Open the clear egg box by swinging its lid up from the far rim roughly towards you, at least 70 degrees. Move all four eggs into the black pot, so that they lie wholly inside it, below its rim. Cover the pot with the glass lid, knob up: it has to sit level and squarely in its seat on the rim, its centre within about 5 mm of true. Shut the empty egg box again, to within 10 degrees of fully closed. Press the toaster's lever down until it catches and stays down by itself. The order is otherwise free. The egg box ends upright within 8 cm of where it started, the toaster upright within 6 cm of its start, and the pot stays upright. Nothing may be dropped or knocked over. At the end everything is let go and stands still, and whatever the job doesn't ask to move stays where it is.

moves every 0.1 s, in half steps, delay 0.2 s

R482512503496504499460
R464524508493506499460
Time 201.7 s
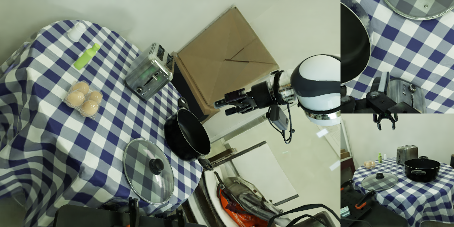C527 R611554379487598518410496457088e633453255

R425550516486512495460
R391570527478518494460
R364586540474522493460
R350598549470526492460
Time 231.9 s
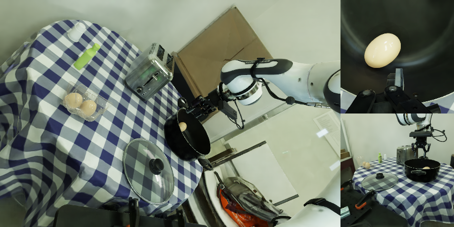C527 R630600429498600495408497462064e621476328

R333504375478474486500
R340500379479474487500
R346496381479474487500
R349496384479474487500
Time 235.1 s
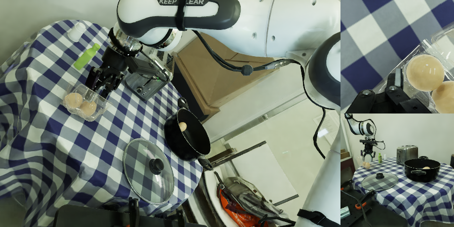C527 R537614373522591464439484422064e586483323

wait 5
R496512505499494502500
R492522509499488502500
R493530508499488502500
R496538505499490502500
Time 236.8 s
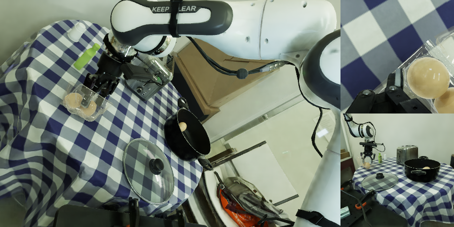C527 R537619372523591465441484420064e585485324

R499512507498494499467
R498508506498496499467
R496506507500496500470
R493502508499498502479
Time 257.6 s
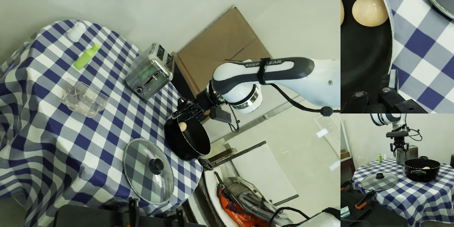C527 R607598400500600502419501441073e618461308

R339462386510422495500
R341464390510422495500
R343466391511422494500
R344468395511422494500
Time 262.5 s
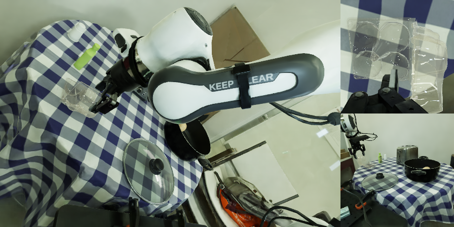C527 R532603361497599516516516403073e600460299

R491510508498502499460
R491510508498500499460
R491510508498500499460
R491508508498500499469
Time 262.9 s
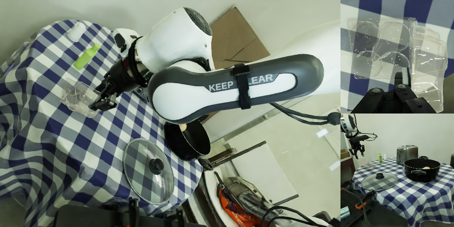C527 R532603361497599516516516403040e599460299

R488504519480500496474
R488500532461500493474
R485500545441500491474
R481502552430498492490
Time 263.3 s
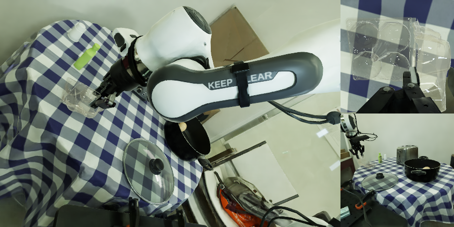C527 R532603362499599511514511402037e599462301

R475510555425496495490
R468518552420496497490
R462524544423496499490
R457526540429496502490
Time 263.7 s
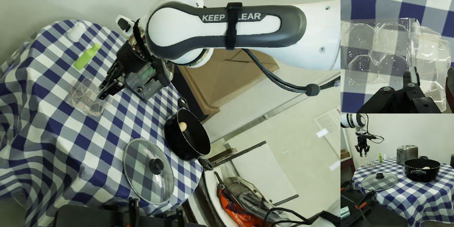C527 R534601370508597476512475404036e597470314

R456522526448496505490
R458514514465496509490
R462504504478496510532
R466492497484496512532
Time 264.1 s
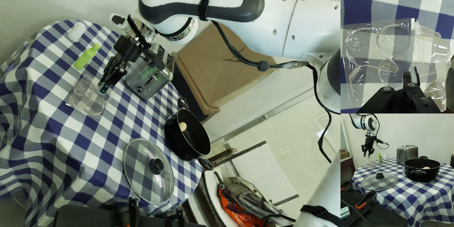C527 R533605375511590457510456411036e593481325

R470496510492496512532
R472506526497496513523
R474518541507496514515
R475530555515496513506
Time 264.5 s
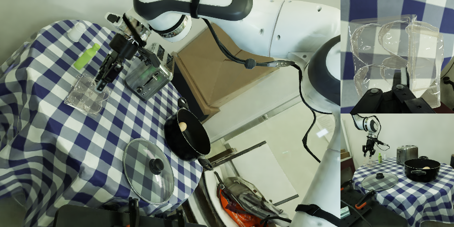C527 R531606377510589456511455411062e592485329

R477540562524496513500
R481542564530494511500
R484544552533494511500
R487544539533494508500
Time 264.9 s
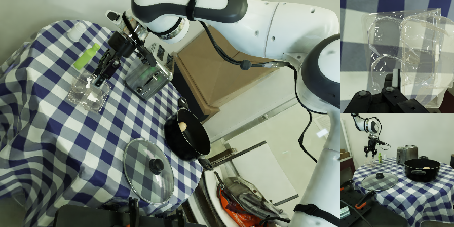C527 R527611388505595469512469406068e591487329

R491536519524494505500
R498528506516496503500
R500514497509498502500
R503506497
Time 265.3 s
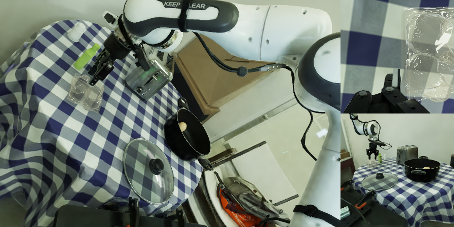C527 R526617392503598481515481403068e590487329

R504480495
R504458495
R504442493
R505430491
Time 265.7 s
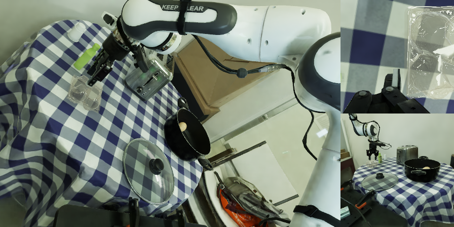C527 R525615393502599483516483403068e590486328

R509444484
R510460480
R510478477
R510490477
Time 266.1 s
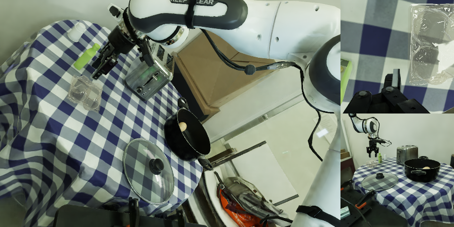C527 R525609395502599485516485402068e591483327

R507492477
R507492480
R505490483
R502490486
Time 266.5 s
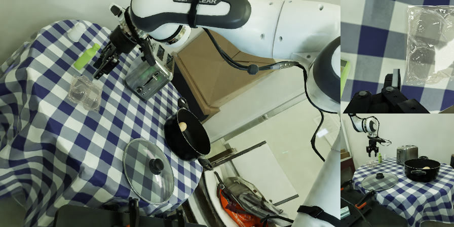C527 R526609393503599484516484403068e592482326

R498492490
R497494495
R495498496
R496502499
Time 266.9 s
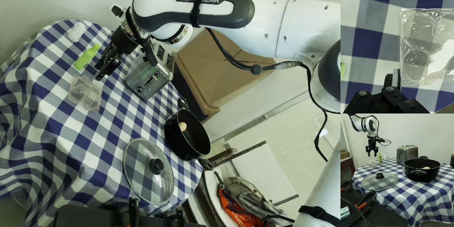C527 R527607392503599484516483403068e592481325

R497504500
R497504500
R499502502
R497502503
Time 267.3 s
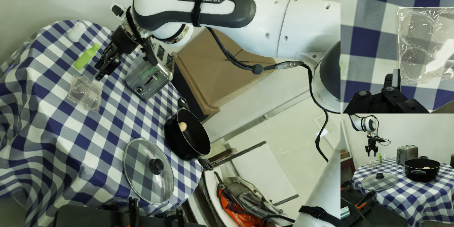C527 R526607391503599483515483403068e592481325

R499502504
R499502504
R499502504
R499502504
R499502504
R497502503
R497502503
R497502503
R497502503
R515494516504518501460
R533484532510536504460
R559472551514560505460
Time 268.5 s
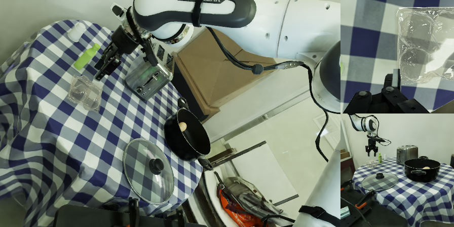C527 R527607392502598483514483403065e593481325

R582460561519576506460
R596450560522586506460
R600444556523590504463
R600442550523590504472
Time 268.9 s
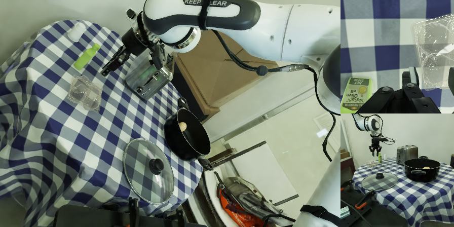C527 R534604402494599490483489402029e596478324

R596442545522590506481
R595442546522592506490
R595444546522592506500
R594446548522592506500
